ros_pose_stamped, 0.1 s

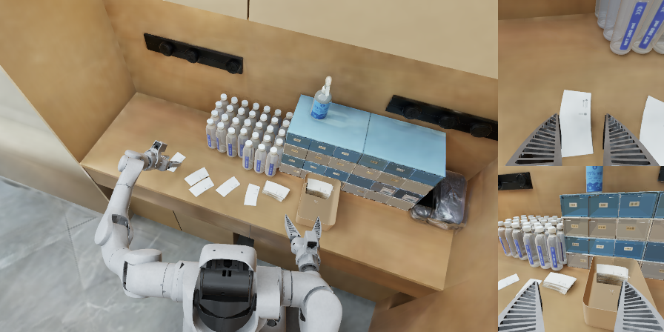R 338 -255 202, 93 1 -36, 0 -100 -3, 119. L 676 360 45, 55 -26 -79, -42 -91 0, 67. Camera -166 -39 1351, 54 1 -84, 6 -100 3
right_pose: {position: {x: 0.3381, y: -0.2545, z: 0.2016}, orientation: {x: -0.825, y: 0.009, z: -0.565, w: 0.011}}
right_gripper: {position: 0.1190}
left_pose: {position: {x: 0.6759, y: 0.3597, z: 0.0446}, orientation: {x: 0.924, y: -0.205, z: 0.314, w: 0.069}}
left_gripper: {position: 0.0667}

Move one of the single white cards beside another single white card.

left_pose: {position: {x: 0.6906, y: 0.3631, z: 0.0434}, orientation: {x: 0.925, y: -0.209, z: 0.310, w: 0.072}}
left_gripper: {position: 0.0673}
